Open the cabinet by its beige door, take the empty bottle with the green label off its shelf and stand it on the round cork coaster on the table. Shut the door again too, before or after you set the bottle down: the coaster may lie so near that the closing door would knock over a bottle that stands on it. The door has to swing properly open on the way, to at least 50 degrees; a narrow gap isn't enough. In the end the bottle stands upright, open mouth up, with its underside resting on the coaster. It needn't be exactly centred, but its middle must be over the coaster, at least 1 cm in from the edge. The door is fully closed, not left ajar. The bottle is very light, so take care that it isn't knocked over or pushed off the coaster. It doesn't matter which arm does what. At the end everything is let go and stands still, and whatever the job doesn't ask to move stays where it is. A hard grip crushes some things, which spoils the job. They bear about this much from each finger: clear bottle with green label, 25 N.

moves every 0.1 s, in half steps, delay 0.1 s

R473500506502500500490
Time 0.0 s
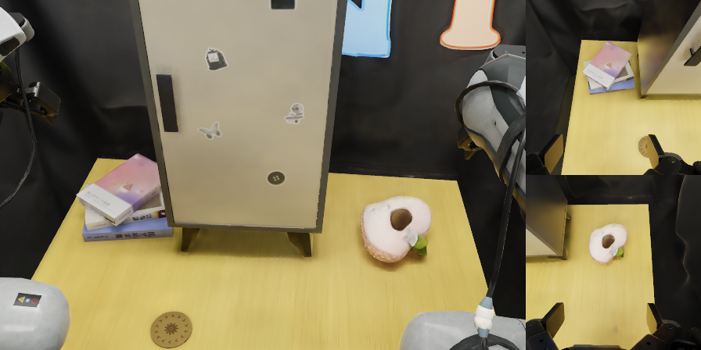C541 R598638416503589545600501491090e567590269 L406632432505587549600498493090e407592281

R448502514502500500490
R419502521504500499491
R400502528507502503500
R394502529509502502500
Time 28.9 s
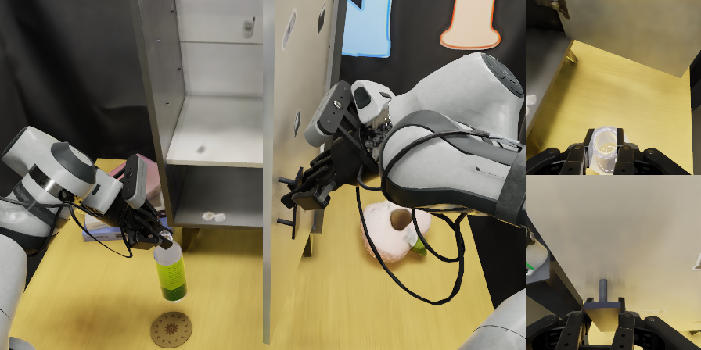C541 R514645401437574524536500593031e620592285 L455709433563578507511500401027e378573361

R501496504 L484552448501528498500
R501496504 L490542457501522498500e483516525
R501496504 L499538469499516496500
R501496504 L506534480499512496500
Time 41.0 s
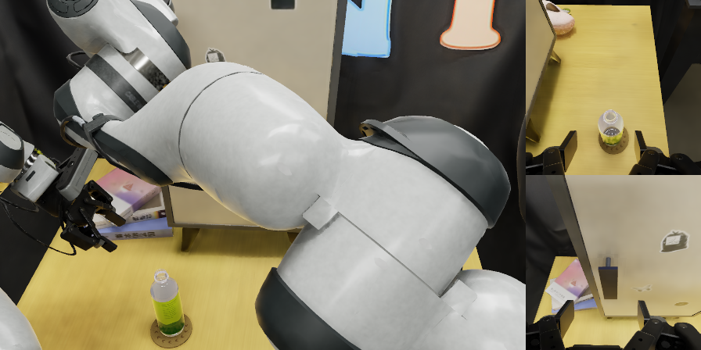C541 R456628457506574568600499492072e526581318 L434696425564577497495500400065e381570335

hold
hold
hold
hold
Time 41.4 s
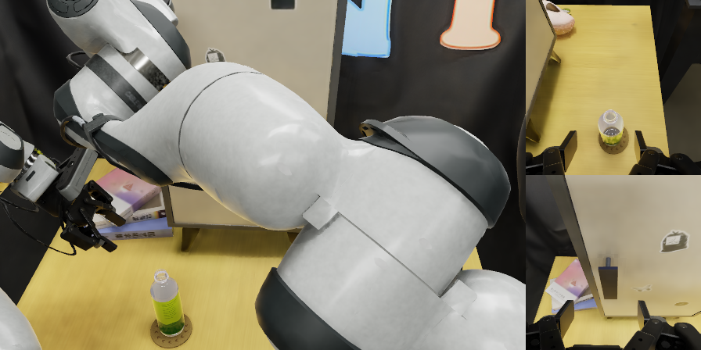C541 R456628457506574568600499492072e526581318 L434696425564577497495500400065e381570335

hold
hold
hold
hold
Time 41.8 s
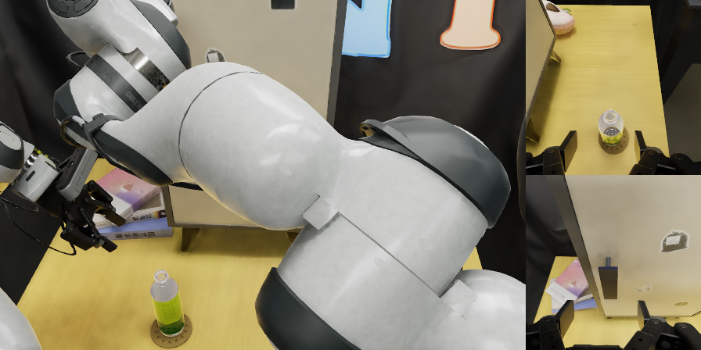C541 R456628457506574568600499492072e526581318 L434696425564577497495500400065e381570335

done
